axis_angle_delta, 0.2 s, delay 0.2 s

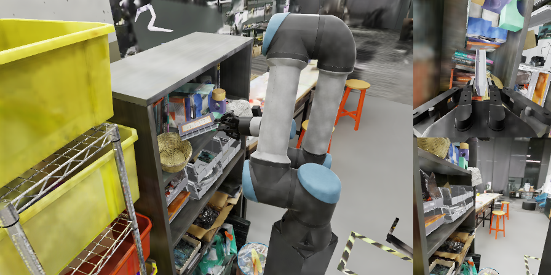R 474 35 155, 85 46 -26, -14 -26 -95, 24. Camera -353 534 721, 74 -39 -54, -47 -88 0

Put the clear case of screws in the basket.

position: -0.7 3.8 0.3; rotation: -0.77 0.19 0.61 4.7; gripper: 0.0
